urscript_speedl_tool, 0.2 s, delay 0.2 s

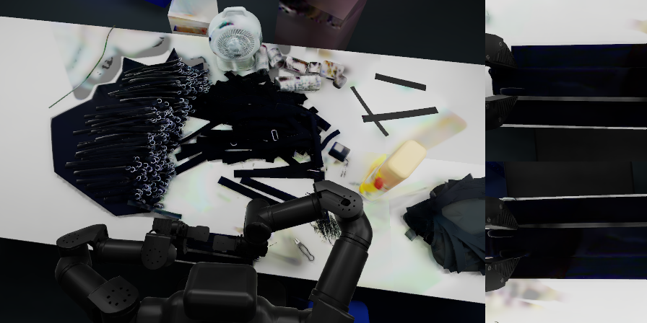R 32 1226 141, 0 100 0, 12 0 99, 35. L -214 1226 173, 1 100 -1, -13 0 -99, 35. Camera 1267, 1 92 39, 100 -1 0

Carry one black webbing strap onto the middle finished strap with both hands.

speedl(in_tool([-0.003, -0.001, 0.028, 0.00, 0.00, 0.00]), a=5) # right
rq_move(255) # right
speedl(in_tool([-0.001, 0.002, 0.031, 0.00, 0.00, 0.00]), a=5) # left
rq_move(255) # left
